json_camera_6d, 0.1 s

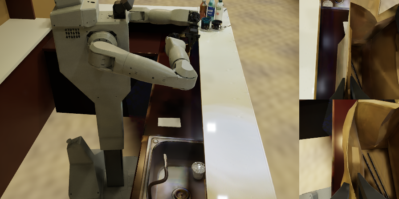R 152 -310 2119, 5 20 98, 98 17 -8, 10. L 272 -346 2139, -18 98 -9, -98 -17 7, 7. Base. Head -6 57. Camera 1495, 0 -83 -56
{"right": {"position": [0.152, -0.310, 2.119], "rotation": [0.186, -0.965, 0.187, 0.981, 0.173, -0.085], "gripper": 0.010}, "left": {"position": [0.272, -0.346, 2.139], "rotation": [-0.058, -0.099, -0.993, -0.982, -0.171, 0.074], "gripper": 0.007}, "base": [0.000, 0.000, 0.000], "head": [-0.105, 1.003]}

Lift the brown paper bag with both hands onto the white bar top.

{"right": {"position": [0.155, -0.343, 2.097], "rotation": [0.176, -0.969, 0.174, 0.983, 0.164, -0.077], "gripper": 0.005}, "left": {"position": [0.274, -0.381, 2.117], "rotation": [-0.057, -0.096, -0.994, -0.984, -0.160, 0.072], "gripper": 0.002}, "base": [0.000, 0.000, 0.000], "head": [-0.105, 1.003]}
